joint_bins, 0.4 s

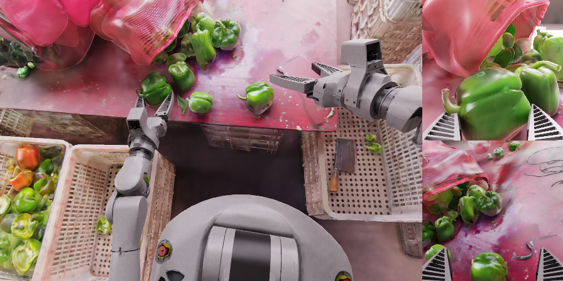R joints -21 -37 -16 -107 77 -68 -12, 640 -58 192, 57 58 -59, 51 -81 -30, 118. L joints 63 2 -11 -107 -4 24 -3, 623 358 36, 93 13 -34, 14 -99 0, 93. Camera 269 19 772, 28 17 -94, 15 -98 -13

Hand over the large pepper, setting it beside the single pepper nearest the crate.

128 128 128 128 128 128 128 255 148 131 123 87 124 150 119 187
